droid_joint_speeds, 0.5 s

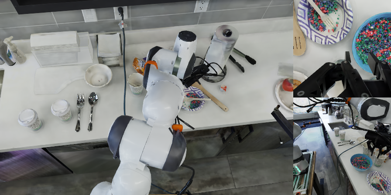R joints -34 17 13 -105 -5 120 -59, 575 -235 179, -4 -1 -100, -65 76 1, 35. Camera -56 -68 1268, 46 -1 -89, 0 -100 1

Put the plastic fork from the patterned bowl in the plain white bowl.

[-0.17, 0.17, -0.03, 0.18, -0.03, -0.01, -0.66, 0.60]
